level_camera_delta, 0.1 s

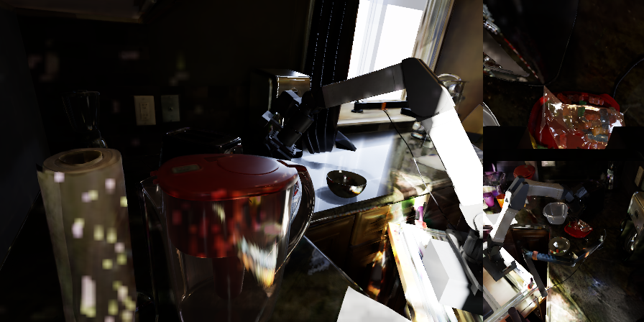R 128 322 759, -52 84 16, 28 -1 96, 26. Camera 398, 1 36 93, 100 -4 0

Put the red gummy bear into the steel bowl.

R495531501499499499499
